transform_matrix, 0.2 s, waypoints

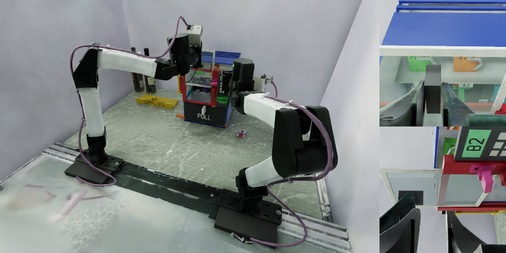R 331 -124 325, 96 26 -6, -5 -7 -100, 18. L 398 13 365, 100 4 7, 4 -100 -1, 12. Camera -447 -266 627, 77 29 -58, 35 -94 0
right matrix: 0.260 -0.048 0.964 0.331 -0.964 -0.073 0.256 -0.124 0.058 -0.996 -0.065 0.325; gripper: 0.018
left matrix: -0.073 0.038 0.997 0.398 -0.010 -0.999 0.037 0.013 0.997 -0.007 0.073 0.365; gripper: 0.012

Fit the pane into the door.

right matrix: 0.259 -0.048 0.965 0.331 -0.964 -0.074 0.256 -0.124 0.059 -0.996 -0.065 0.326; gripper: 0.017
left matrix: -0.059 0.022 0.998 0.397 -0.004 -1.000 0.022 0.014 0.998 -0.003 0.059 0.346; gripper: 0.000
